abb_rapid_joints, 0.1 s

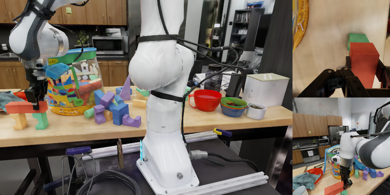R joints 39 5 14 -138 4 151 -26, 308 429 104, 4 13 -99, -97 25 0, 39. Camera -494 203 421, 89 -26 -37, -28 -96 0
MoveAbsJ [39.3,5.4,14.3,-138.2,4.1,151.1,-25.7], vmax, fine, tool0;
g_MoveTo 39.4;

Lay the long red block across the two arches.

MoveAbsJ [39.3,5.0,14.4,-138.1,4.2,150.7,-25.8], vmax, fine, tool0;
g_MoveTo 68.2;
